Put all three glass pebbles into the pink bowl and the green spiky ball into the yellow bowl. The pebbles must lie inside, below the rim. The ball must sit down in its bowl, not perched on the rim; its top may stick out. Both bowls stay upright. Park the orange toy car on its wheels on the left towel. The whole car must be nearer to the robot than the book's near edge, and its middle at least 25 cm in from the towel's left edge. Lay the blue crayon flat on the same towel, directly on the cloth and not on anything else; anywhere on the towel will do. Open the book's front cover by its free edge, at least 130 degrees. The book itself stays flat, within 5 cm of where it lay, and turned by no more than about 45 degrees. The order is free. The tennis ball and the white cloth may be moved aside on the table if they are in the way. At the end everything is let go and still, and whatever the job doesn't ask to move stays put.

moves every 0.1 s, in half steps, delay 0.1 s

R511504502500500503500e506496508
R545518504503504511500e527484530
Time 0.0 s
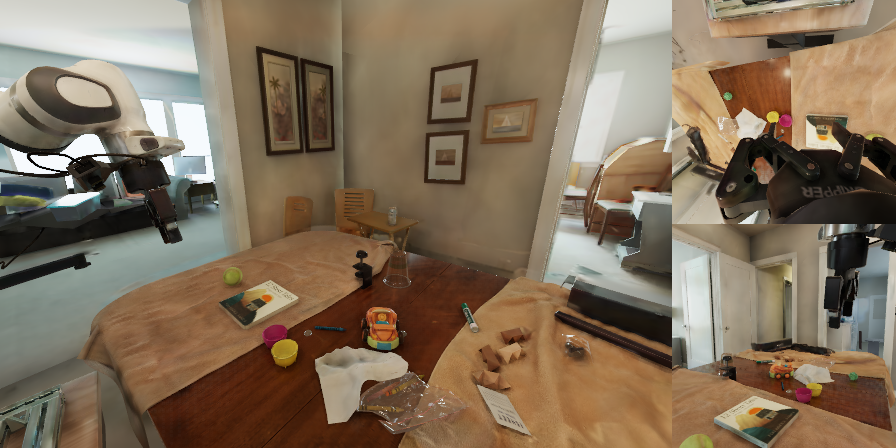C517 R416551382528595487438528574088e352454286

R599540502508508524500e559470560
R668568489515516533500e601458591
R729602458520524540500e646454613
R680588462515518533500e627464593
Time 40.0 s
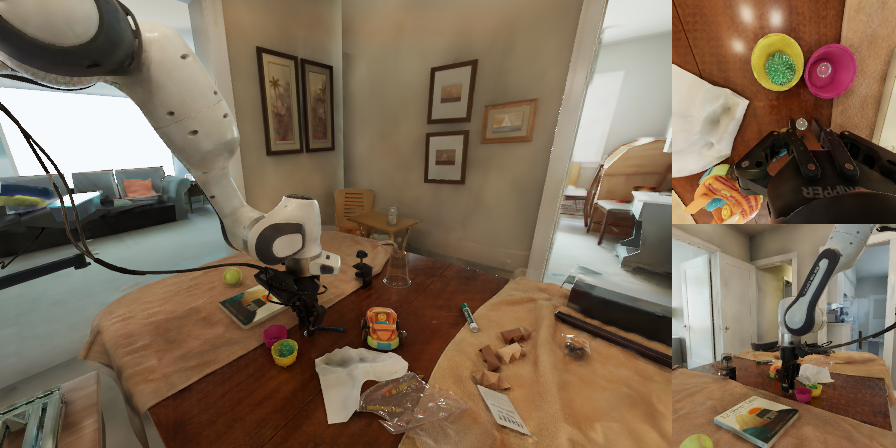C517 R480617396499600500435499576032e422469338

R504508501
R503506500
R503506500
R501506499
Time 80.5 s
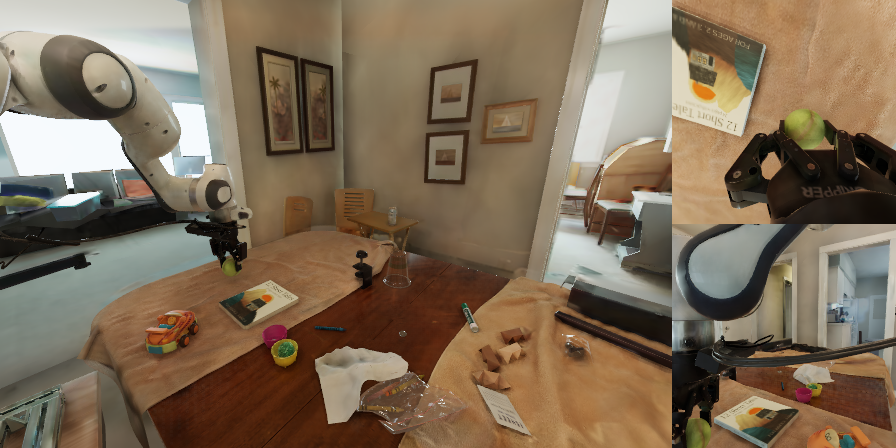C517 R410604461500600500409500541063e398476361

hold
R512502508e503508506
R542502522e515520514
R585502540e529540524
R632504554e544562535
R668508557e554582542
R682512554e560596544
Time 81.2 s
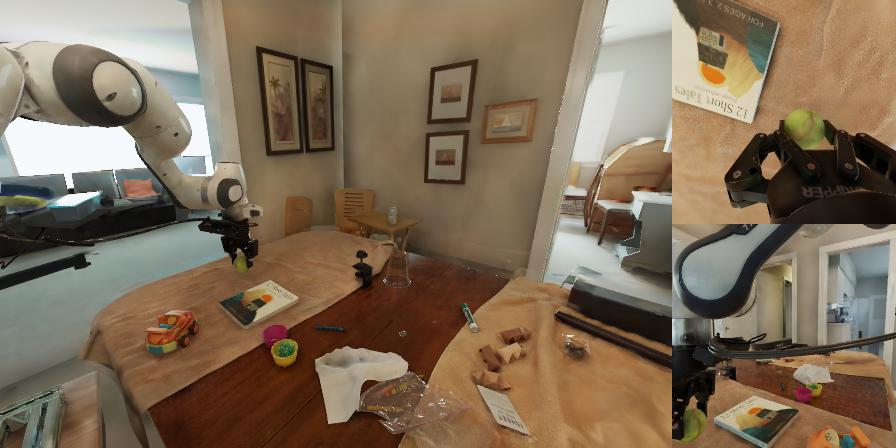C517 R425603467500600502409499541063e403481363

R672514547e557600542
R644514538e548594536
R599512529e532576530
R552510521e514554524
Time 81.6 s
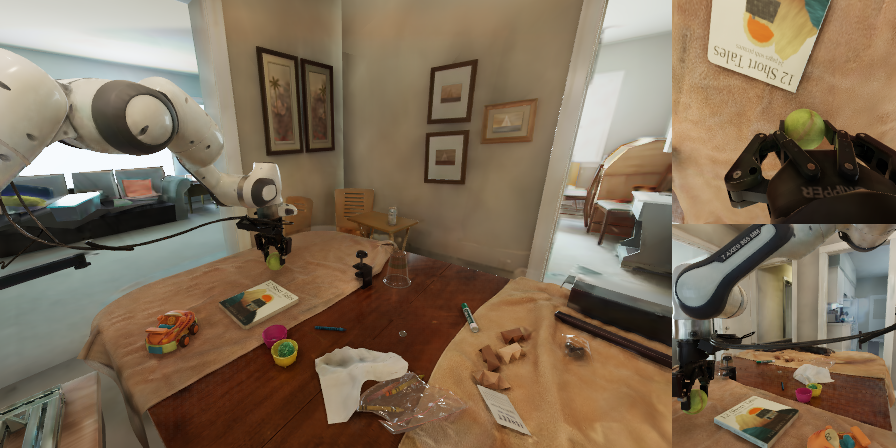C517 R448604471499600502409499542063e410490366

R518506516
R499502510
R496498504494498497490
R497498500494500497490
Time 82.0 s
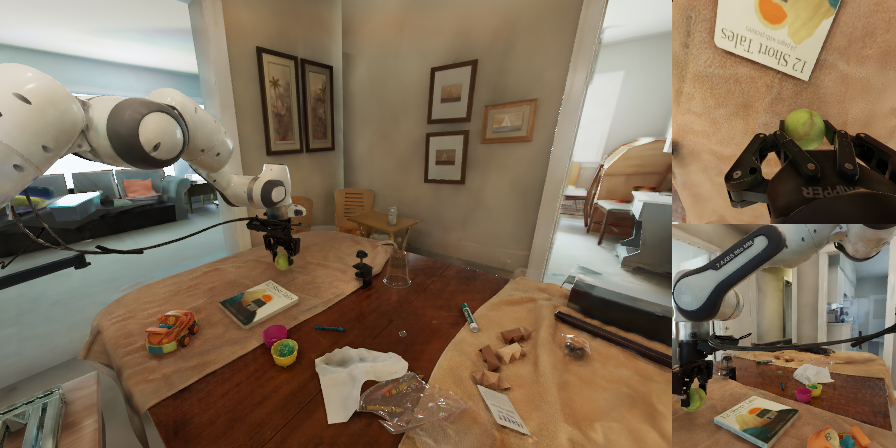C517 R452605473499600502409498542063e412495368

R499498499493500499490
hold
hold
hold
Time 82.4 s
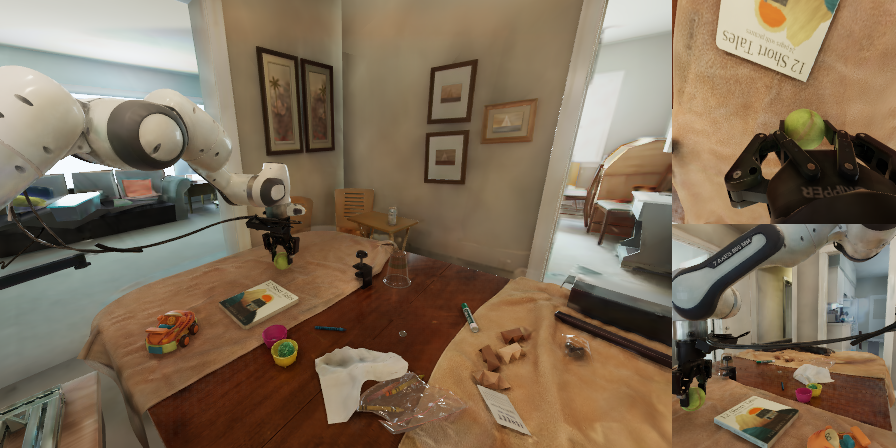C517 R452604473499600500409499541063e412495368

hold
hold
hold
hold
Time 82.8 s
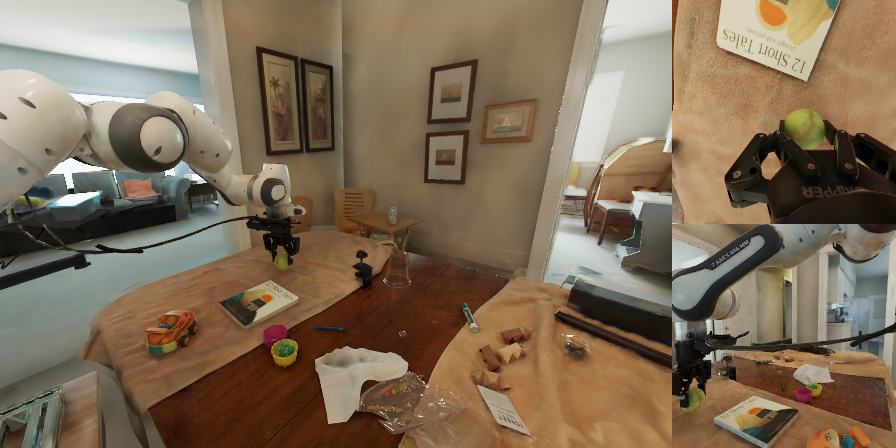C517 R452605473500600499409500541063e412497369

hold
R500526500
R501552501
R500556503
R503548506
R505528513504500498526
R506512514506500497526
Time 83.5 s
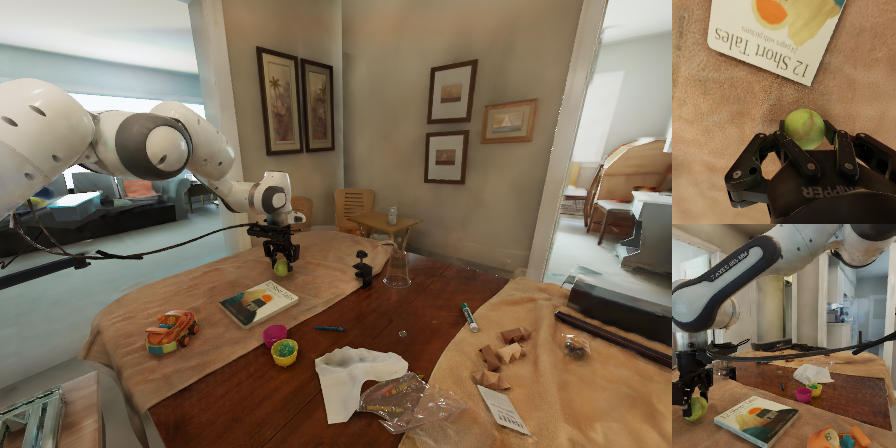C517 R452612472498600497409500541063e412500370

R506502514506500497526
R505504513506500497519
R505506510506500497510
R503506508
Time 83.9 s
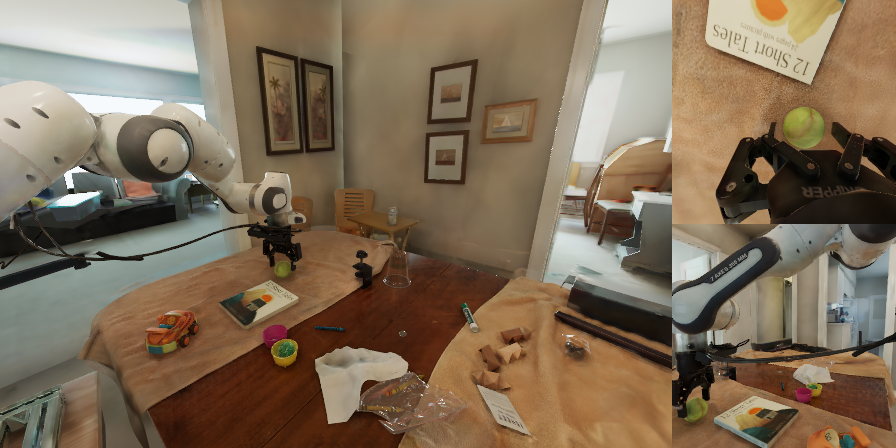C517 R452612473499600498409500541088e412501371

R503506506
R501504501
hold
hold
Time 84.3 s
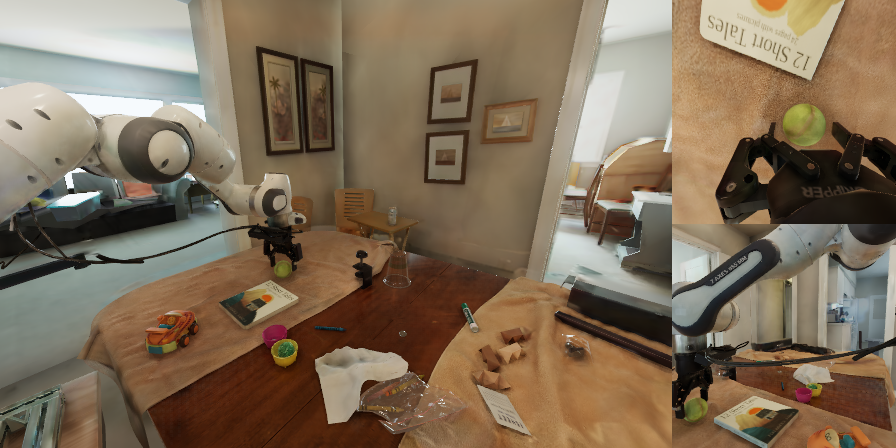C517 R452613474499600500409500541088e412501371

R498500496
R500500494
R500454494
R500410494
R498372493499500499460
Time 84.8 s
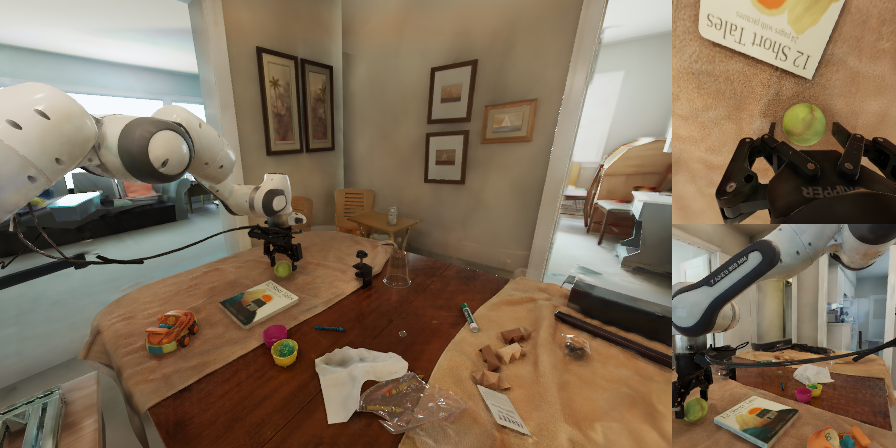C517 R453611475500600501409500541088e412499370

R495350485496500502460
R491384478494500503460
R489430476494500503460
R486472476494500503461
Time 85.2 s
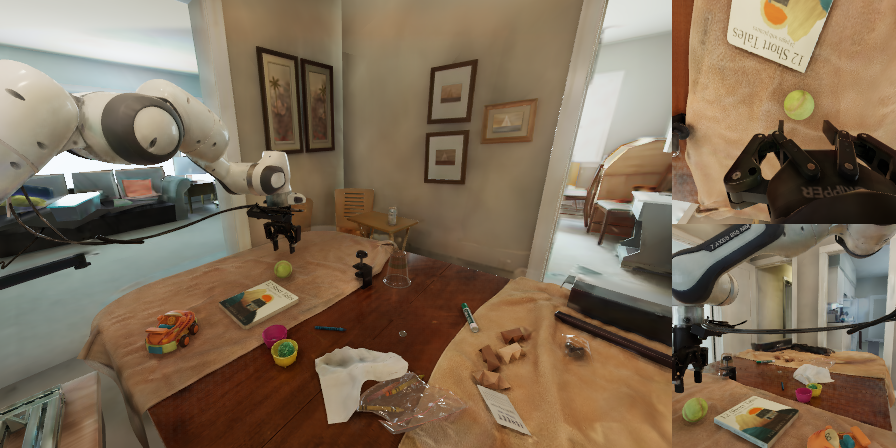C517 R454594476501600502409500541060e411493368

R488496478493500505470
R488502481494500503480
R491496483494500503490
R492492488
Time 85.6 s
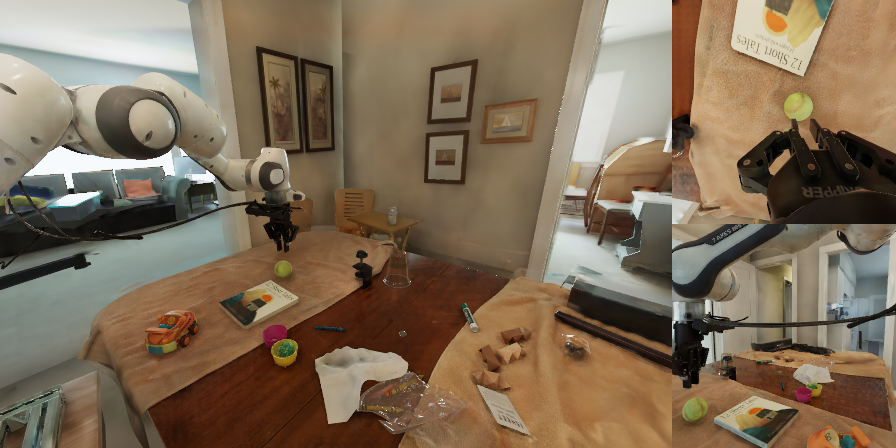C517 R453593474501600501409501541026e410491367

R494490492
R496490496
R496494499
hold
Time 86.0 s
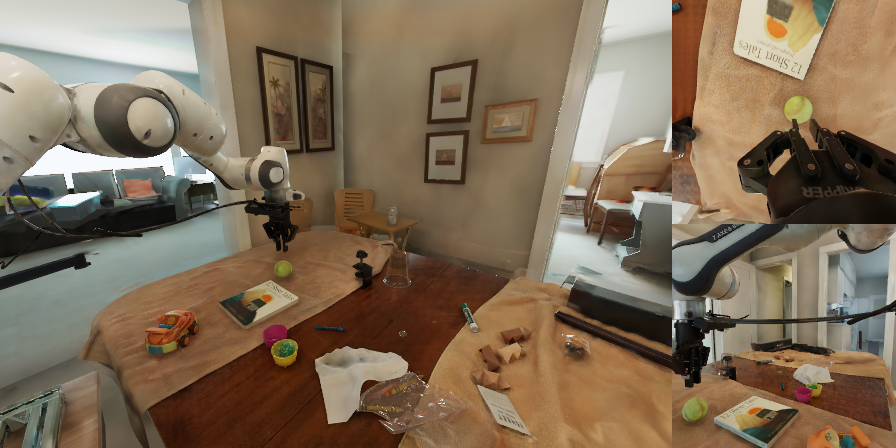C517 R453591473500600499409501541025e410490366

hold
hold
hold
hold
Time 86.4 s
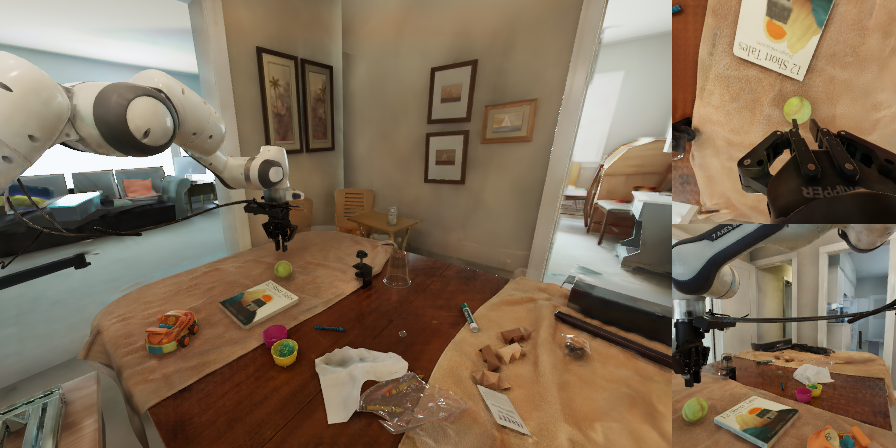C517 R452592473500600499409501541025e410490366

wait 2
R511504494501506501500e504498496
R536512470501520501500e511488488
R570524434501542501500e519474474
R607536390500566500500e527458459
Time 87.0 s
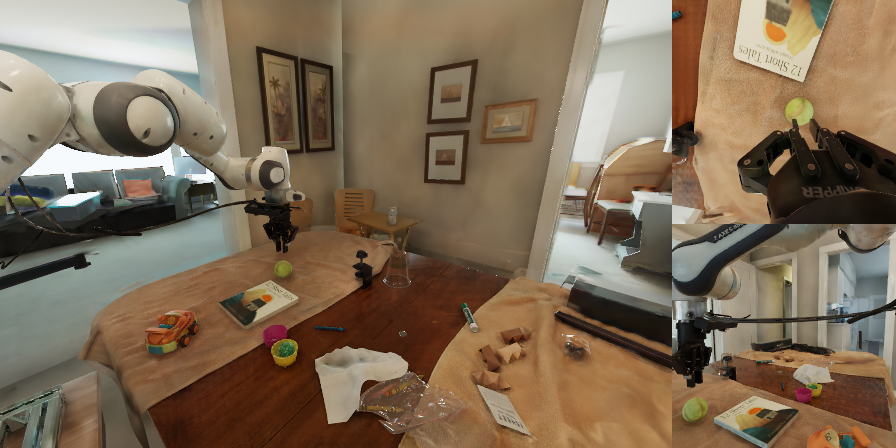C517 R454593471499600498411500546025e411489365

R637544343501588499500e529442445
R649548303501604499500e528430431
R644546271503614497500e522422423
R626538252503618497500e515418416
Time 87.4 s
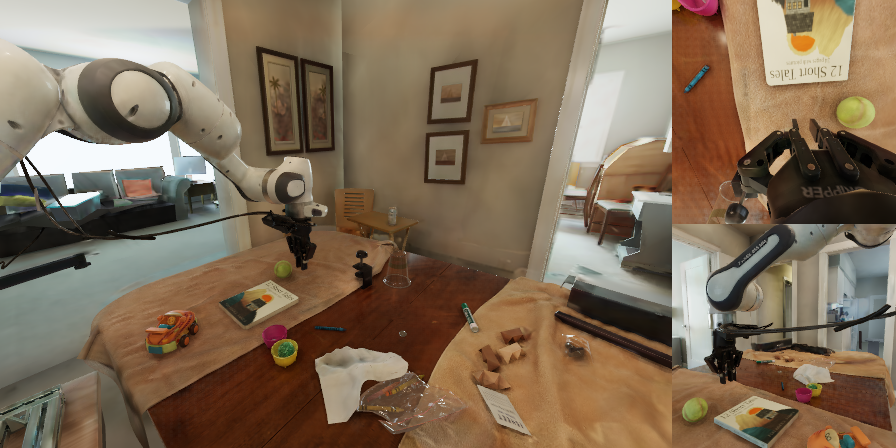C517 R475600449498600497439501580025e417484359

R601530253504616496500e507420416
R570520271504606496500e498426422
R543510311504590496500e492438435
R519502370504564496500e487452452
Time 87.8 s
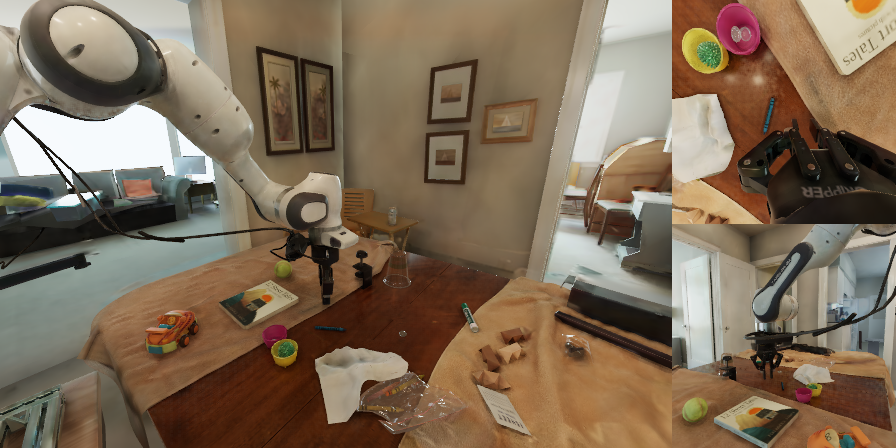C517 R493607412498600497493502600025e420476348

R503494435504536496500e485468472
R498490479505518494500
R500490503505508494500
R503492508504504496500
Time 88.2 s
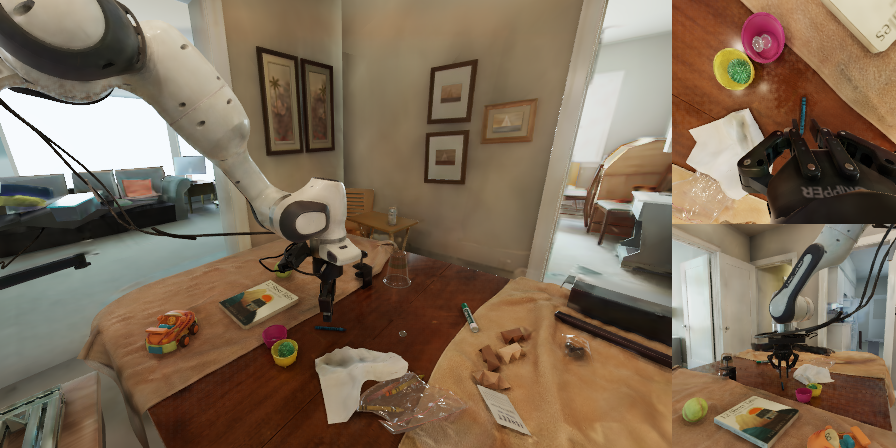C517 R493608399498600498514502599025e420471343

R506492508504502496500
R509494508
R507494507
R506496503
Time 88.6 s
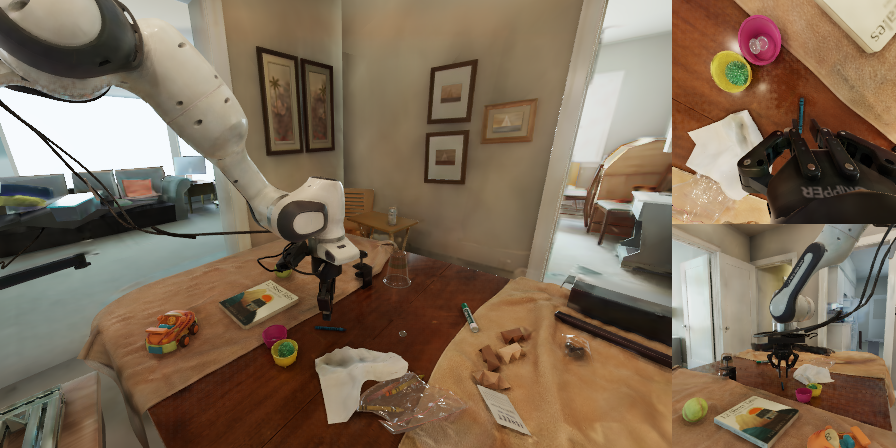C517 R494607400499600500515500599025e419471343

R504498501
R503498500
R501500499
hold
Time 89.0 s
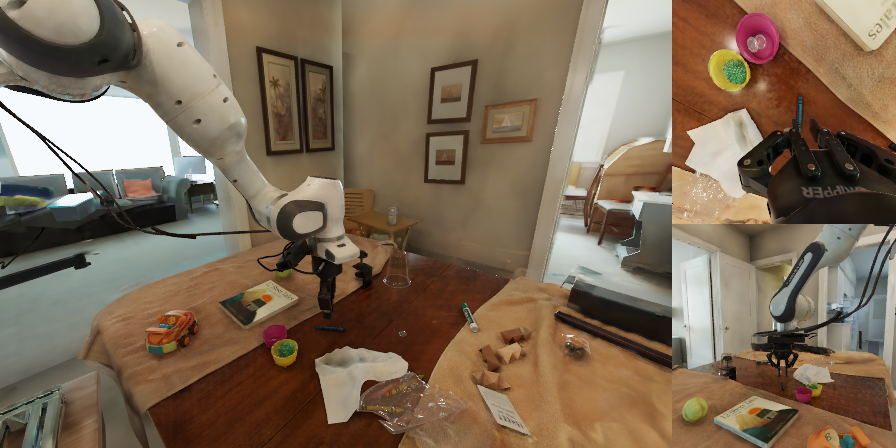C517 R494607400500600500515500599025e419470343

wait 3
R500506500
R500512500
R500518503
R502522504
R503526506
R505530507500496500500
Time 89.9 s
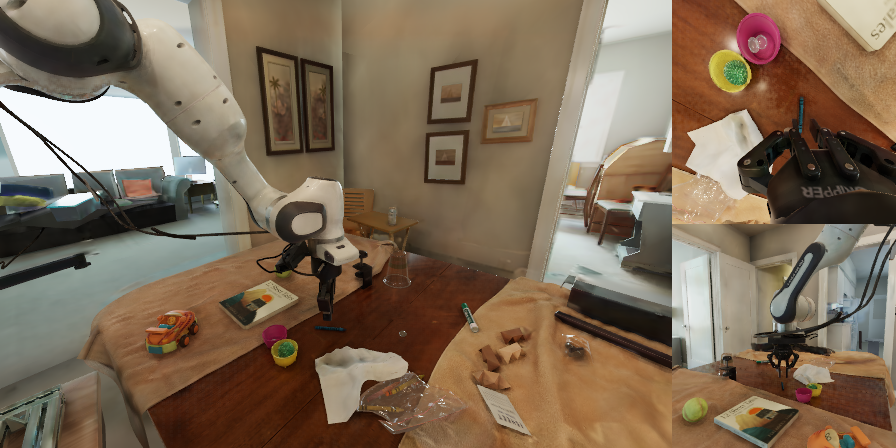C517 R494608400500600500516500599025e419471343

R505534507
R503536508
R505536510
R505536510
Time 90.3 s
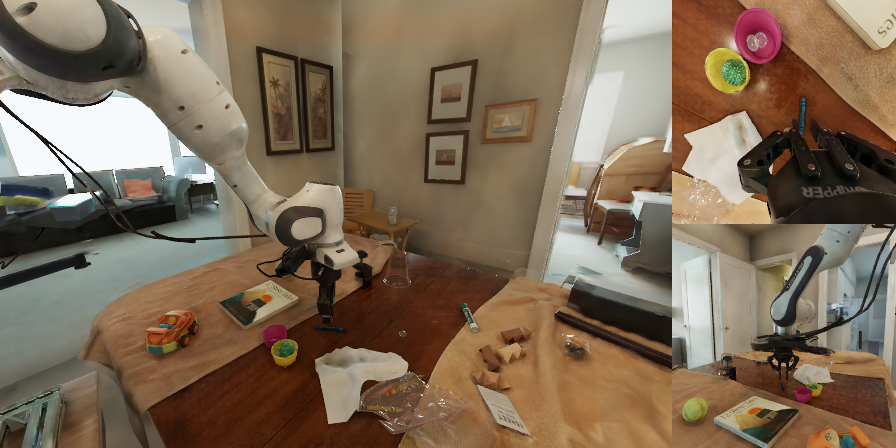C517 R494611399500600500516500599025e420472344

R505536513
R505534513
R506534514
R506532514
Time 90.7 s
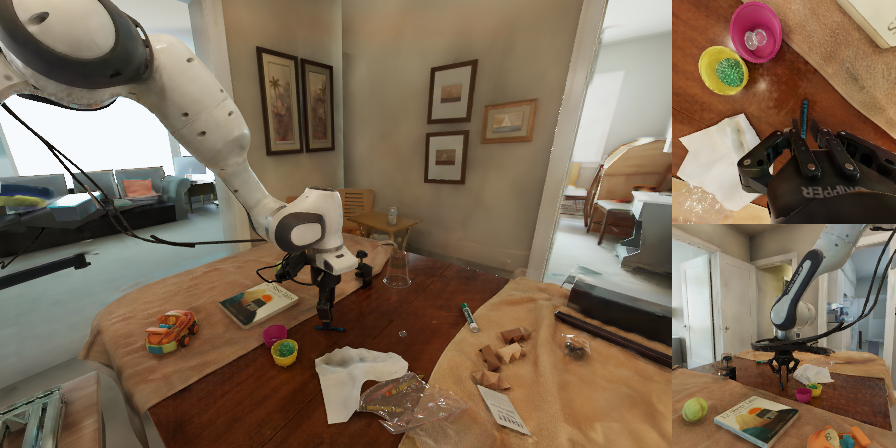C517 R493613399500600499516501599025e420473345

R508526515
R508520515
R508516515
R509514517
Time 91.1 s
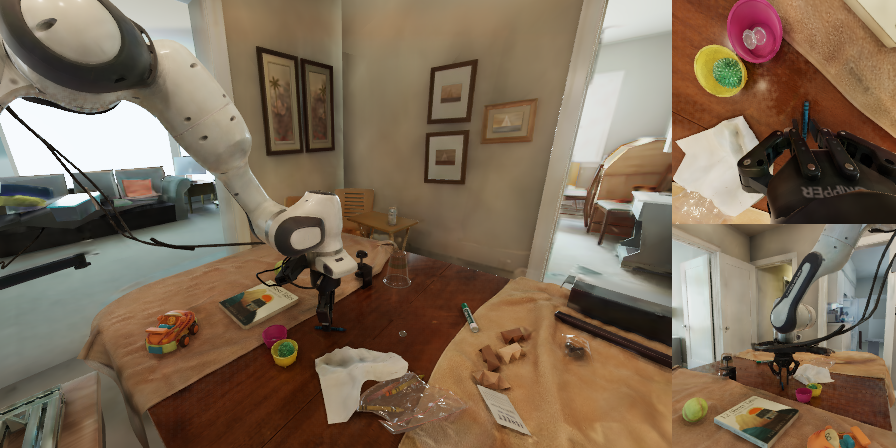C517 R493615399500600499515501599025e421474346

R509516517
R509518514
R507518510
R507514504
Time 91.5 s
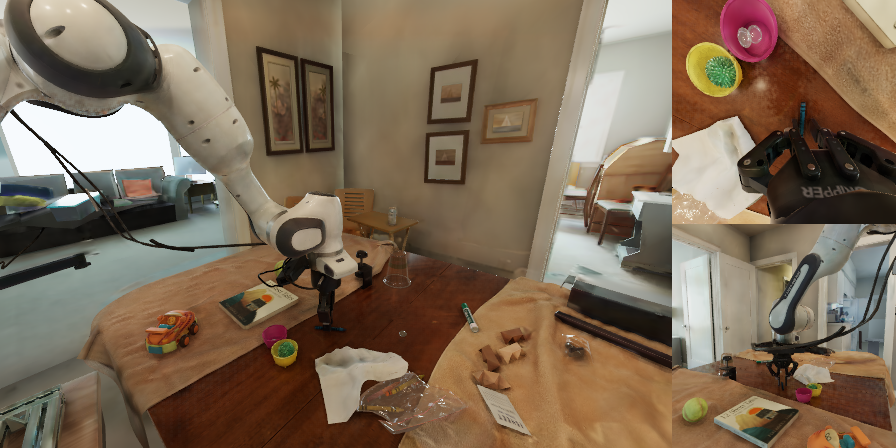C517 R493617401500600500514500599025e421475347

R506510500
R504506501
R503506500
R503506500
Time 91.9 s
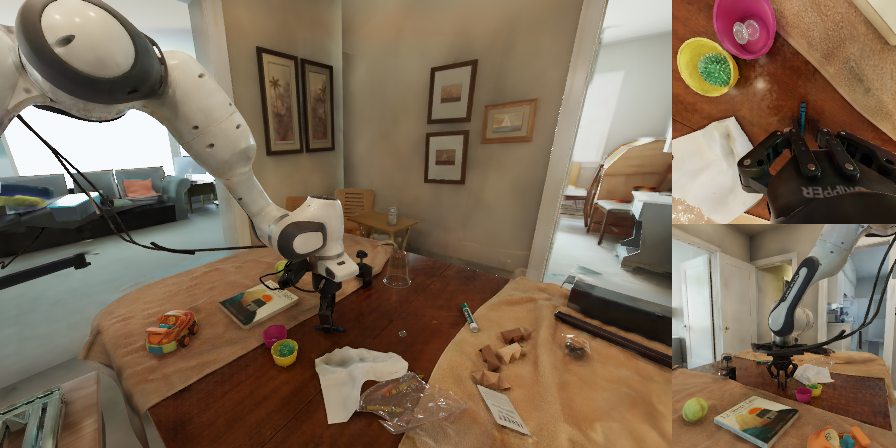C517 R494618401500600500514500599025e422477348

R503508500
R503510500
R500500500
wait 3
R500498500
hold
R501498499500500500475
R501498499500500500475
R500498497500500500477
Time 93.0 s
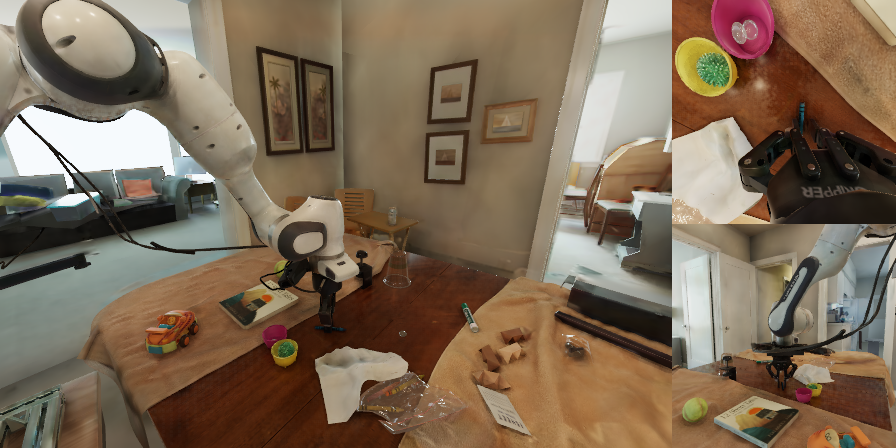C517 R494618401500600500514500599017e423477348

R500498497500500500488
R499498499499500499493
R499498499499500499493
R499498499499500499493
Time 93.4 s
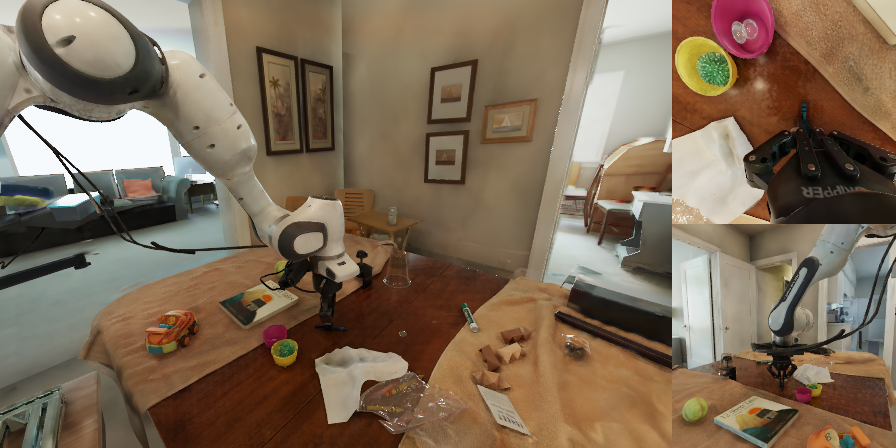C517 R494618401500600500514500599007e422476347

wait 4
R499458499
R500418497
R498420496
R494436489
R489464485
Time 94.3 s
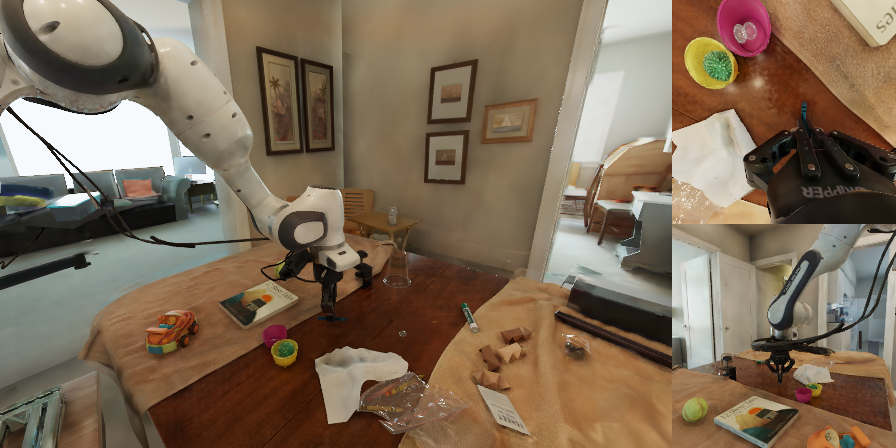C517 R495611403502600501513498599007e421474346

R485486481496502504493
R487496482496502504493
R487498482496502504493
R491494486
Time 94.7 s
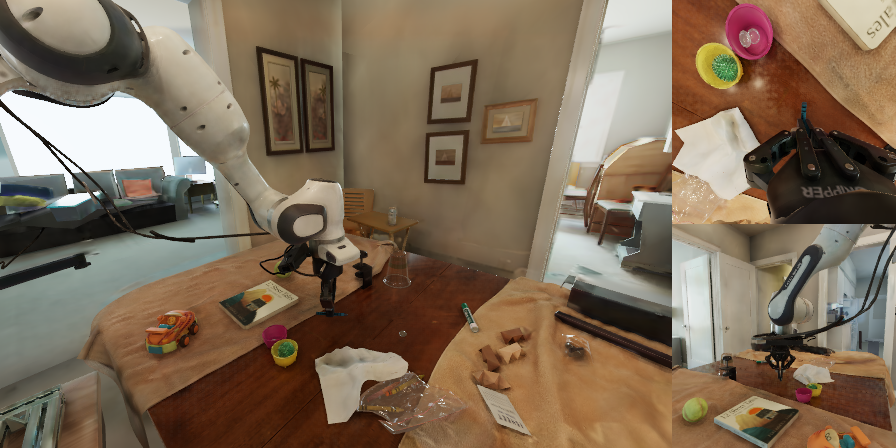C517 R495609402501600501513499599007e420472344

R494492492
R497492497
R499494499
hold
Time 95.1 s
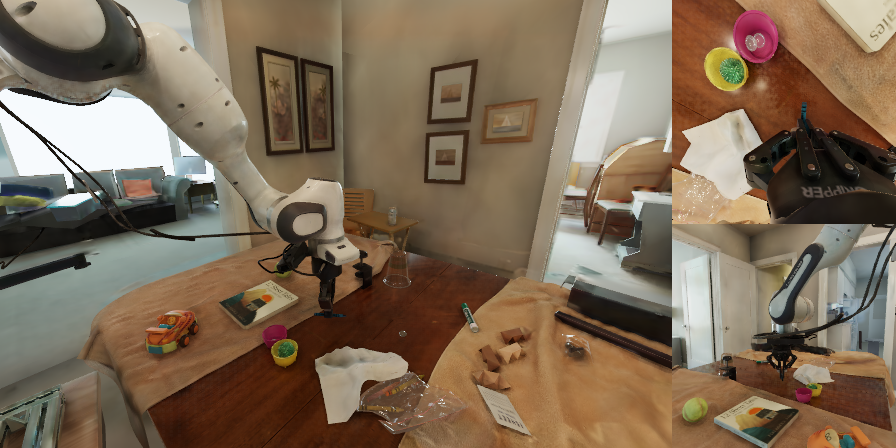C517 R494608401500600500514500599007e419471344

hold
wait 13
R500502524e500510511
R493502581e503528532
R479502658e502554562
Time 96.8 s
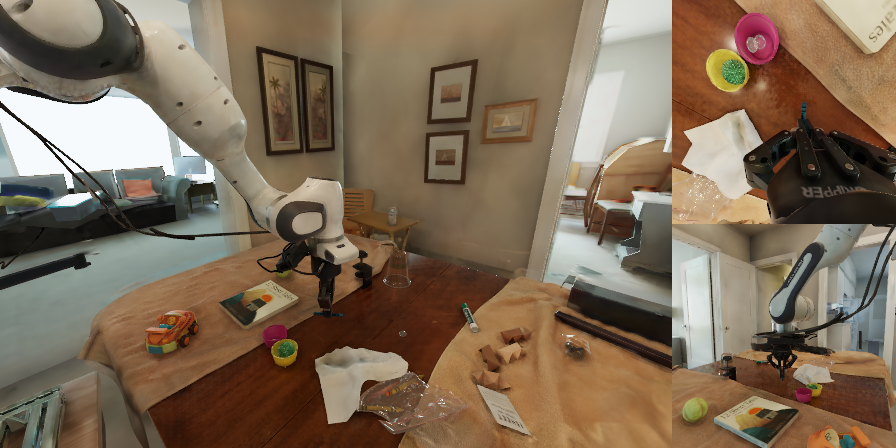C517 R493607402500600500514500599007e419472345

R457506727e502584589
R435512759e500604603
R428520743e500612600
R445526683e503598579
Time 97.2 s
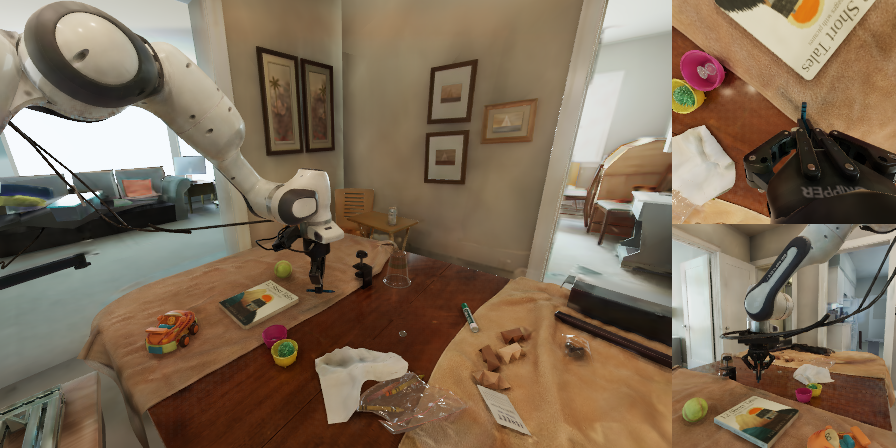C517 R485605430501600501513499599007e417478353

R477524607e511574551
R506520549
R518512519
R516506509
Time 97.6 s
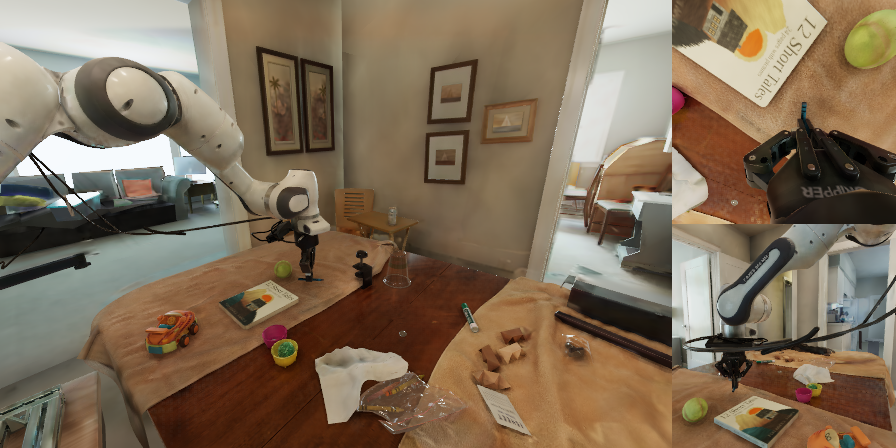C517 R479608447501600500513500599007e416487361

R509504508
R503504508
R500506508
R499506507
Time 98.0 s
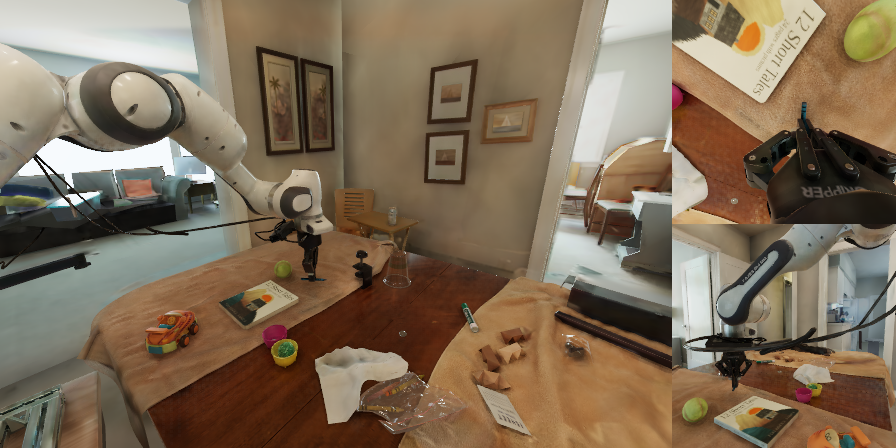C517 R480608448501600500514500599007e417488362

R499506504
hold
hold
hold
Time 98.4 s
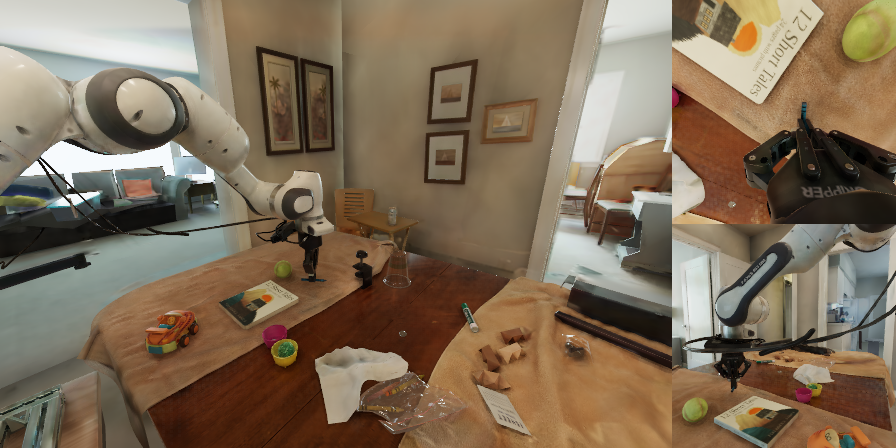C517 R480609448500600500514500599007e417489362

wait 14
R500524500
R500546500
R501550501
R503550506
R506542511
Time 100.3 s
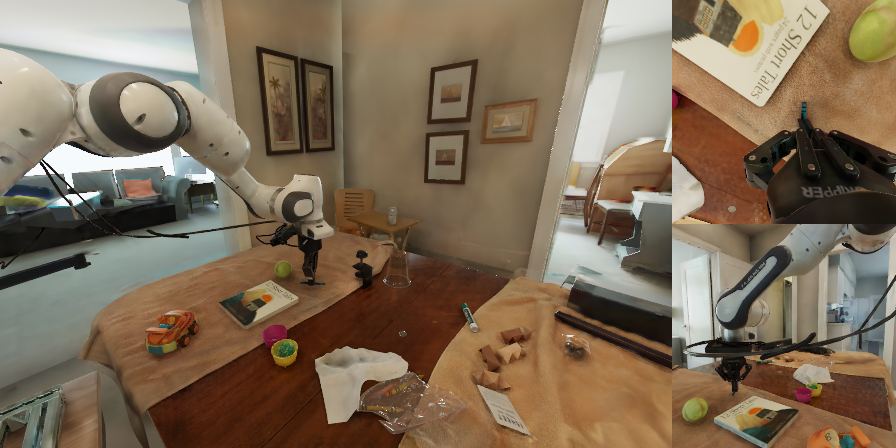C517 R479612447499600498514502599007e418490362

R508528515504498498515
R509518517504498498515
R511514518506498497514
R512512519506498497505
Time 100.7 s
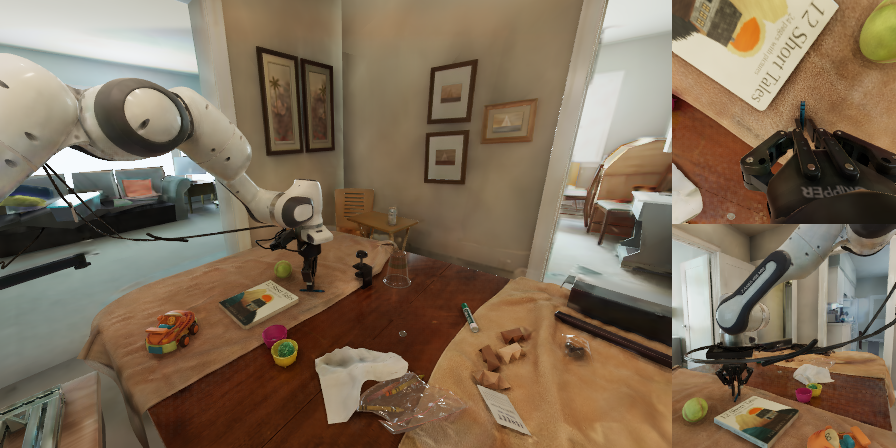C517 R479615446498600497514503599019e418492363

R513512518506498497500
R513512518
R511512515
R509510511
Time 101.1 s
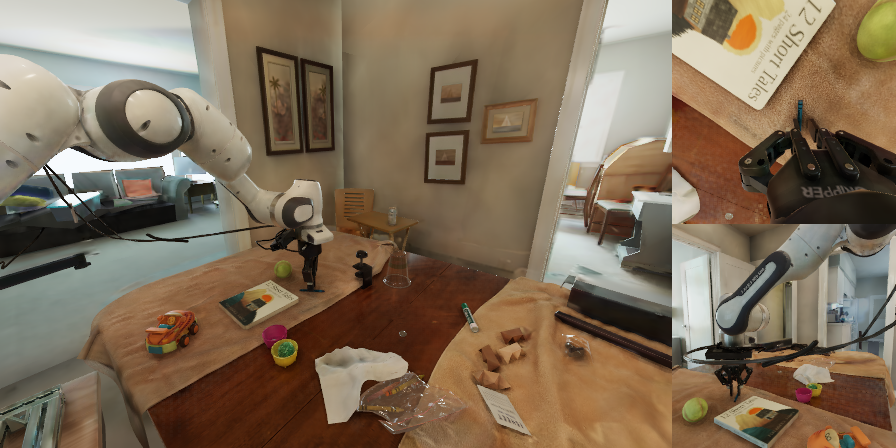C517 R479615448499600499513501599022e418492363

R505506507
R502502504
hold
R499480501
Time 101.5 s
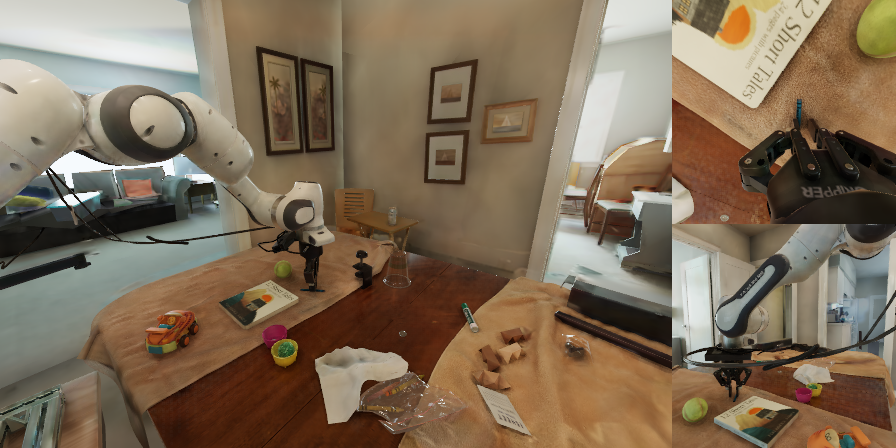C517 R480616449500600500513500599022e419494364

R499460499
R496446496499502501511
R491436489499502501511
R488446483497502503509
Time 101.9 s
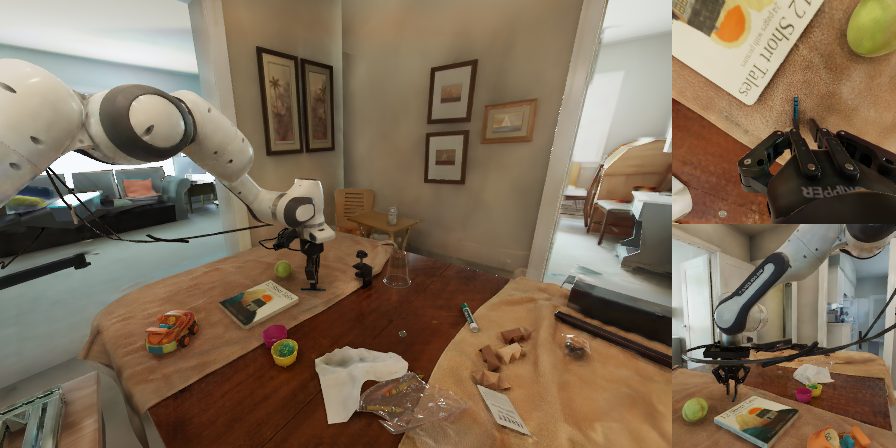C517 R482614451501600502513498599028e419493364

R485460478494502503500
R483474474493502505500
R482484472493502505500
R483486474493502505500
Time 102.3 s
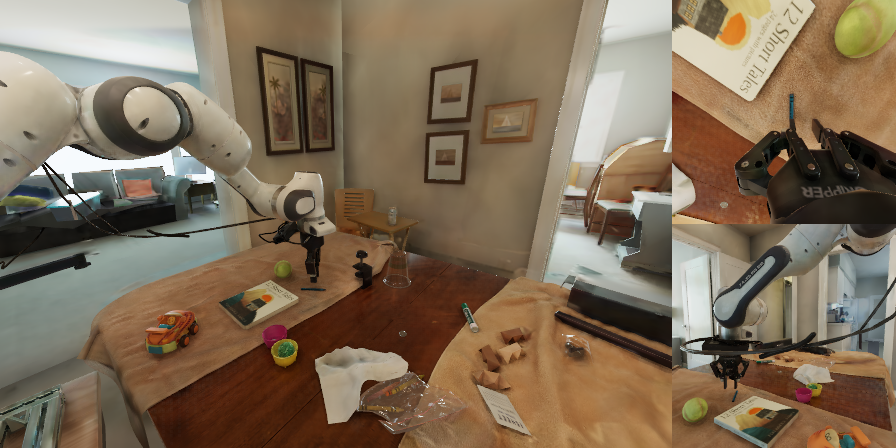C517 R482609452501600502513498599033e418491363

R483486474494502503500
R486486476
R489488482
R492492488
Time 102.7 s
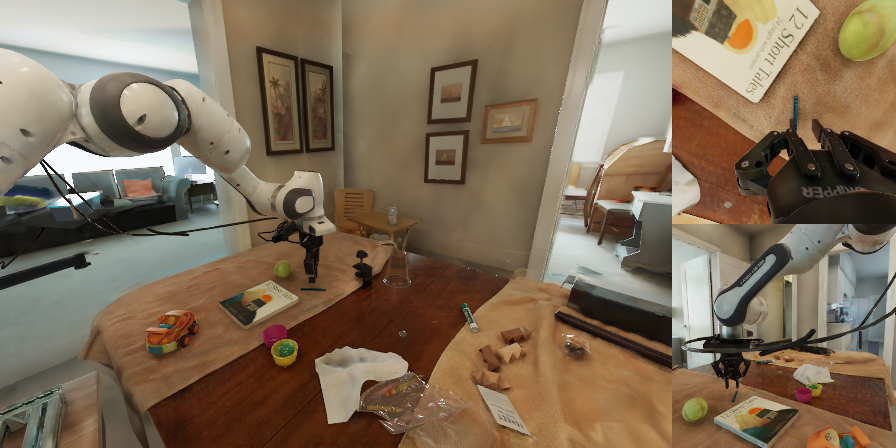C517 R480608449500600500513500599033e418490362

R495496493
hold
hold
R503504503
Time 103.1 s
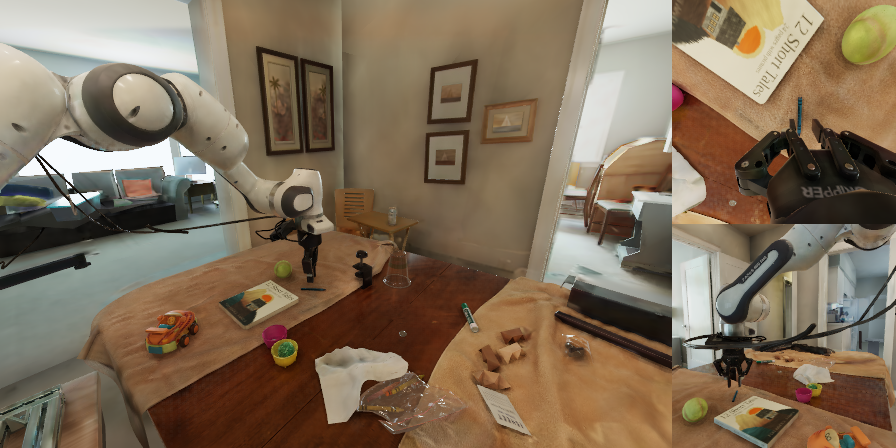C517 R479607448499600500513500599033e417488361

R504504504
R506502505
R506502505
R506502505
